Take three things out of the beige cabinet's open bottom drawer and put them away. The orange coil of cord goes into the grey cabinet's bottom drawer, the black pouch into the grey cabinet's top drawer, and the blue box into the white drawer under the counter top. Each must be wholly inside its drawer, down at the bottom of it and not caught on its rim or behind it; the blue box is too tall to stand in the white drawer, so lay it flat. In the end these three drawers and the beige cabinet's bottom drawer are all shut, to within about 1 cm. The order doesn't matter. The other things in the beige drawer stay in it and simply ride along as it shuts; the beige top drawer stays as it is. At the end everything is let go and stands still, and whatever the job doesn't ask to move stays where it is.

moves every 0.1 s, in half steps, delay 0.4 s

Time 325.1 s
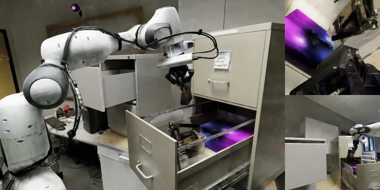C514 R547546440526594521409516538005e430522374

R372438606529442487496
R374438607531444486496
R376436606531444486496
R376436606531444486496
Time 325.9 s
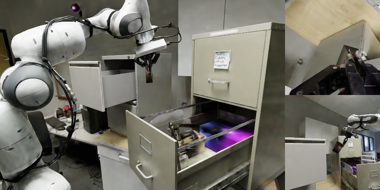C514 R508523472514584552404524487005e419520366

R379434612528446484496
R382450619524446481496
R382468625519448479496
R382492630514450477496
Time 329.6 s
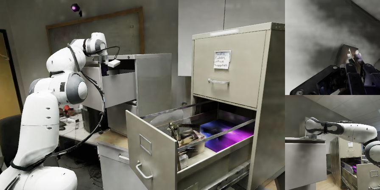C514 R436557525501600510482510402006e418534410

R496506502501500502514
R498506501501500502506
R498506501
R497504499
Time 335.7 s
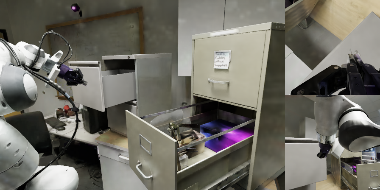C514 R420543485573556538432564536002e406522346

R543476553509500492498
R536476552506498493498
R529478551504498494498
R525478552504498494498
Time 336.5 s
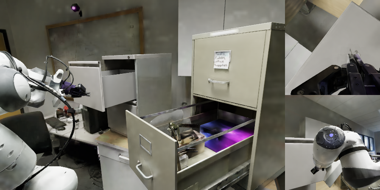C514 R421558493576543549435557551002e403523345

R537476569501498493498
R543478575501498493498
R552478584501498493498
R564478597501498493498
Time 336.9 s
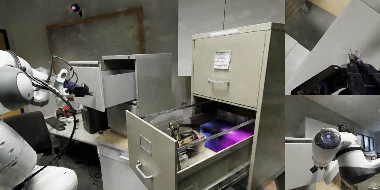C514 R425558497576543549435557551002e404522348

R571478604501498493498
R580478614501498493498
R585478620501498493498
R590478627501498493498
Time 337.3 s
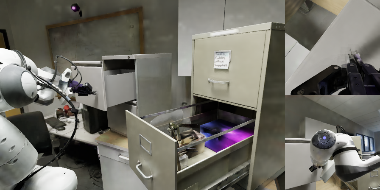C514 R428558501576543549435557551002e404521352

R596478631501496493498
R598478636500496491498
R601478637499496492498
R598476636499496492498
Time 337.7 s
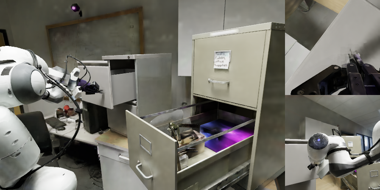C514 R438558511576542549435556552002e406520361

R597476632499496492498
R592476626499494492498
R586476622498494490498
R578476614500494489498
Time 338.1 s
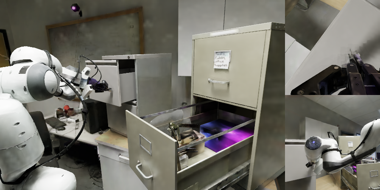C514 R449558524576542549435555553002e409520373

R572476606500494489498
R565476598500494491498
R559476590500494491498
R550476581500494491498
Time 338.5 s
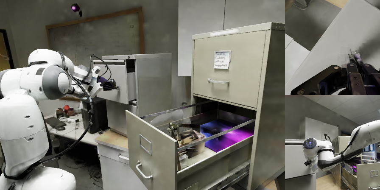C514 R460558536576543548435556552002e413522385

R545478574500494491498
R539478564500494491498
R534478557500494491498
R531478552500494491498
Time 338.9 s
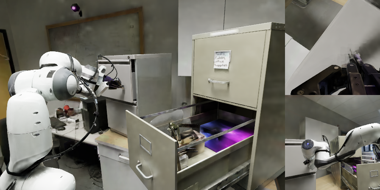C514 R466558543577543548436556553002e416525392

R530480548499494492498
R525480543499494492498
R524480540499494492498
R522480536499494492498
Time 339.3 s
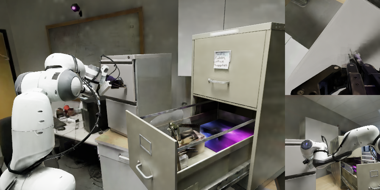C514 R470558548577543548436556553002e417527397

R521480534499494492498
R521482534500494491498
R520482531501494493498
R516482526502496495498
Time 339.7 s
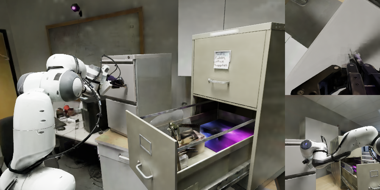C514 R470558549577543548436556553002e418527399

R507482517
R503482512
R503482512
R505482511
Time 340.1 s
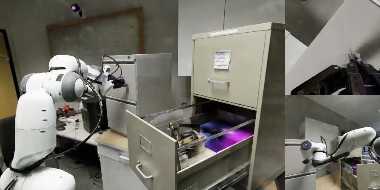C514 R472558552577541549436558551002e419528401

R505484511
R505484511
R505484511
R505484511
R505484511
R505484511
R505484511
R489484494
R473484477
R449486439504502498498
R427492399502506499498
R420502345497516499498
R422508301495526498498
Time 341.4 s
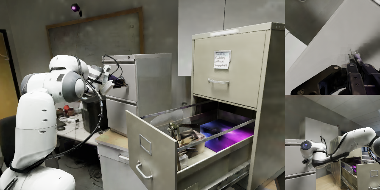C514 R472557552576541550436559550002e419528400

R430516269492536497498
R436524253492540497498
R442532246490542498498
R446534246490542498498
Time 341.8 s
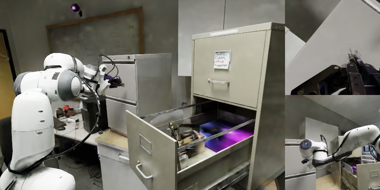C514 R465556547577540550437559550002e416526395

R449536247492542497498
R452536248492542497498
R456536249492540497498
R459536250492540497498
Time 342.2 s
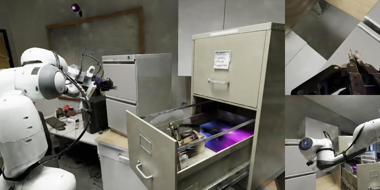C514 R455556522584540536446564555002e410521379

R476538249492540497498
R488540248493540499498
R518546250492538501498
R539550254492536506498
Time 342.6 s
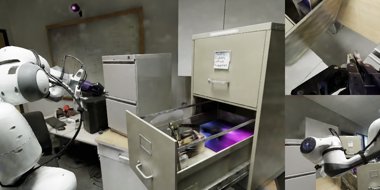C514 R448559494589540519457568559002e405520363

R570556265489532509498
R592560275489528514498e491570334
R610566286488524518498e495578339
R618570294488522523498
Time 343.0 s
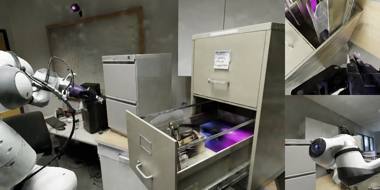C514 R445562471591541505465571561002e402522349

R620576304489518524498
R620578315491516526498
R601566371495510518498
R580552428498504510498
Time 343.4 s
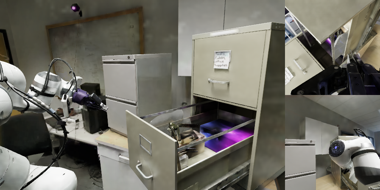C514 R459567443589545490470573561002e401529330

R554542468
R540538487
R533536490
R531534491496504502498
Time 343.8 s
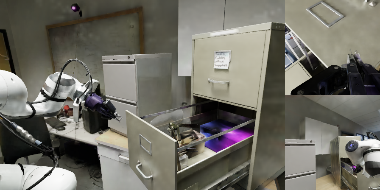C514 R477572423582554482466572560002e402536318

R531530491496506502498
R534528494
R545528498498504501498
R552528504500502500498
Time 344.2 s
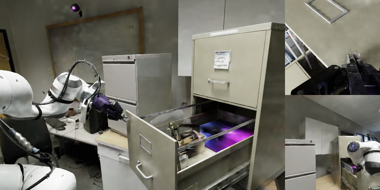C514 R483574424583554483465572560002e402536318

R560528507
R563528510502502499498
R567528512
R569528514502502499498
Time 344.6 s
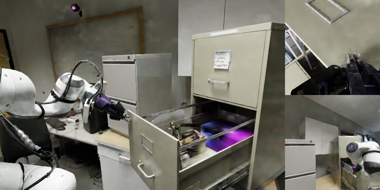C514 R486574425583553483465573559002e402534320

R573528516504502498498e505476541
R578528518
R581528521504502498498
R587528523504502498498
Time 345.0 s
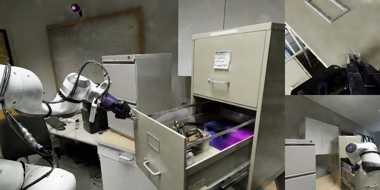C514 R492574429584553485465573559002e403532323

R590528526505502496498
R595528528505502496498
R596528530507502495498
R599528531507502497498
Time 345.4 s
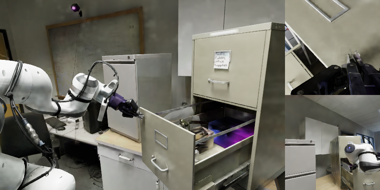C514 R501574434585552488464573558002e404529329

R599528531507502497498
R599528531506502498498
R599528531506502498498
R597528532507504497498
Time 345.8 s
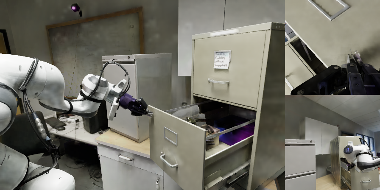C514 R512574440587549492464573558002e408525336

R599528531507504497498
R599528531507502497498
R599528533507502497498
R599528533507502497498
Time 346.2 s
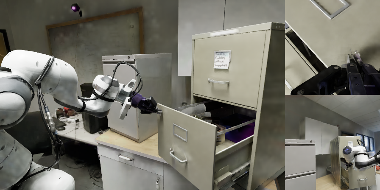C514 R522574446588548495464573558002e411523344

R599528533507502497498
R599526533507502497498
R599526533507502497498
R598526534507504497498
